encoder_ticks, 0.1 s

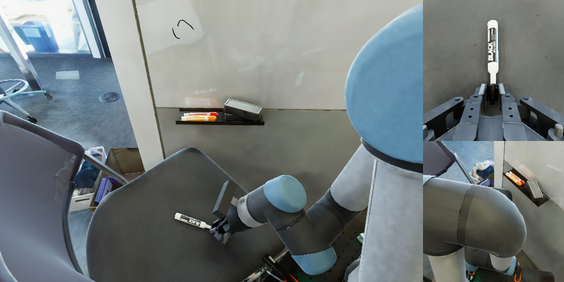R joints -183 -71 157 -203 -74 -28, 373 183 -6, 45 25 -86, 49 -87 0, 17. Camera 129 414 648, 55 -48 -68, -65 -76 0
-30,1240,3832,-261,1201,1729,17

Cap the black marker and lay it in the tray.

-33,1264,3837,-299,1210,1737,0
